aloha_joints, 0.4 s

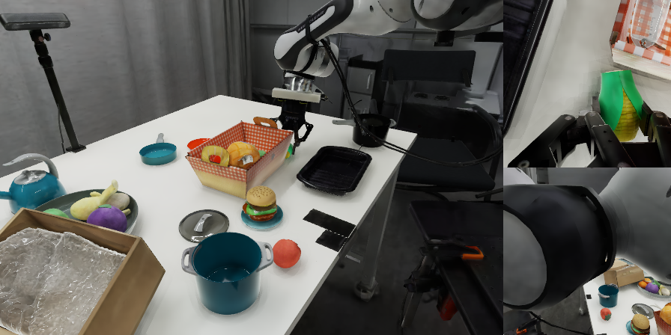R joints -53 64 2 -60 19 111 35, 497 -509 19, 13 38 -92, 99 -12 9, 40. Camera 482 397 459, 12 -87 -48, -99 -13 -2
[-0.929, 1.124, 0.035, -1.054, 0.337, 1.931, 0.616, 0.45]

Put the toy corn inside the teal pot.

[-0.963, 1.063, 0.013, -0.987, 0.332, 1.794, 0.614, 0.00]
